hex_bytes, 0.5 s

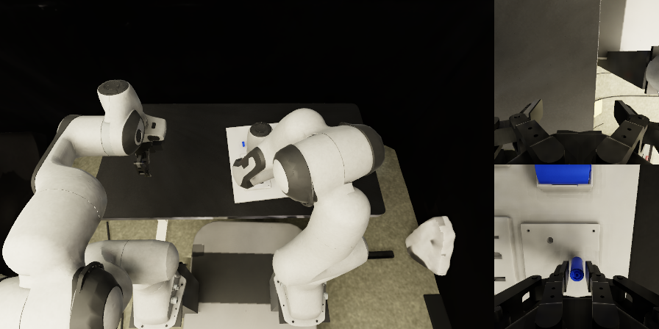R 50 1086 572, 0 100 0, 13 0 -99, 22. L -311 843 497, 0 100 -4, 3 -4 -100, 85. Camera 1140, 1 86 50, 100 -1 0

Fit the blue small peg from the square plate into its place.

8177EF735800800800AEB800800800800800800004
